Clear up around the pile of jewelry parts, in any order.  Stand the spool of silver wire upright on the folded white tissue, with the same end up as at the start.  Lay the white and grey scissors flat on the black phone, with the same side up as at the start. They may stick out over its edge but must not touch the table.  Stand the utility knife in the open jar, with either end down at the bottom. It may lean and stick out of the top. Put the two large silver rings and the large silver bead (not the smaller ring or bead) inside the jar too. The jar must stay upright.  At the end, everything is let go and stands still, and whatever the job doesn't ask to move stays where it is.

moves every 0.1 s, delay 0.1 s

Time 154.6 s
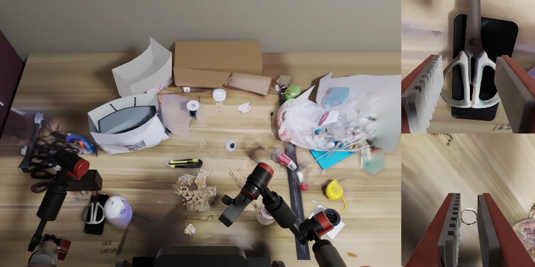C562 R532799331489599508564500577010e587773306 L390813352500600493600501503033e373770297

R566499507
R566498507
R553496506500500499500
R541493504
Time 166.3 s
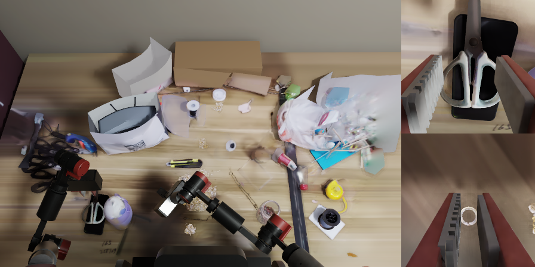C562 R466822349467591525560500580010e553764299 L390813352500600493600501503033e373770297

R559475492497500496500
R560476493497500496500
R562480493497501496500
R562480492497501496500
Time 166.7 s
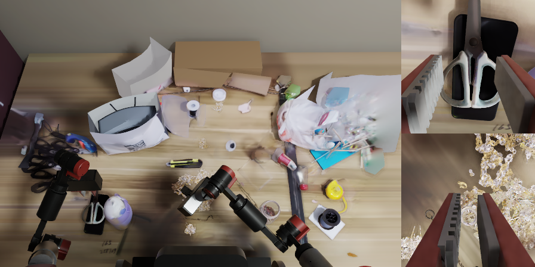C562 R492811346473594521561500579010e567771301 L390813352500600493600501503033e373770297

R563483492496500495500e529509500
R563486492496500496500e529508499
R564489491497501496500
R565491491497501496500
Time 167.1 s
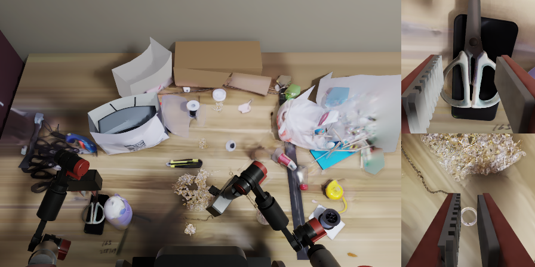C562 R519804342479596516561501579010e581775302 L390813352500600493600501503033e373770297

R565491491497500496500
R565491491497500495500
R564491491497501495500
R562491491497501496500
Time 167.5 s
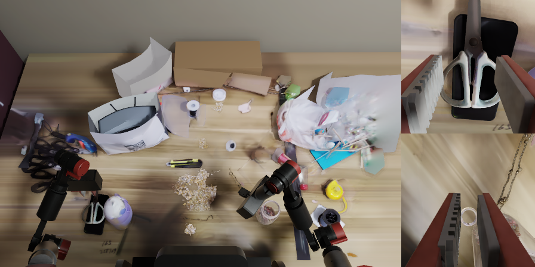C562 R546800338485598511561500579010e596776302 L390813352500600493600501503033e373770297

R551492493497500497500
R539492495498500497500
R523501497
R510510499
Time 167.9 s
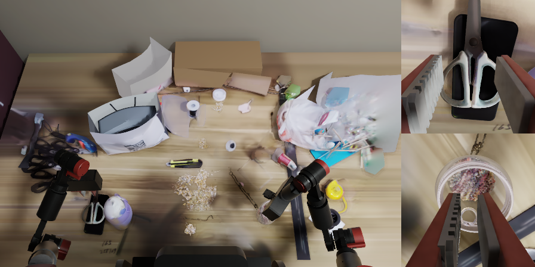C562 R566797336490599508562500579010e608775301 L390813352500600493600501503033e373770297

R503507499
R502502499
hold
hold
